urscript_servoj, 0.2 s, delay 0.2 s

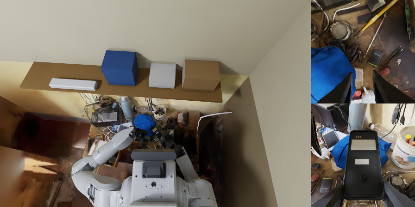R joints 25 -20 17 127 -1 -33 22, 390 -33 217, 64 62 -45, 69 -72 -1, 50. L joints 17 46 -45 -122 -30 32 82, 373 94 199, -3 -30 -95, -94 34 -8, 28. Camera 56 -22 1477, 45 2 -89, 1 -100 -2
servoj([0.4337, -0.3474, 0.2930, 2.2204, -0.0115, -0.5708, 0.3825]) # right
rq_move(114) # right
servoj([0.2980, 0.8091, -0.7788, -2.1295, -0.5178, 0.5545, 1.4370]) # left
rq_move(177) # left

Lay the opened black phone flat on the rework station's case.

servoj([0.6936, -0.2263, 0.0450, 2.3785, -0.0732, -0.6023, 0.1879]) # right
rq_move(232) # right
servoj([0.0562, 0.8485, -0.8117, -2.2412, -0.5664, 0.6890, 1.2584]) # left
rq_move(175) # left
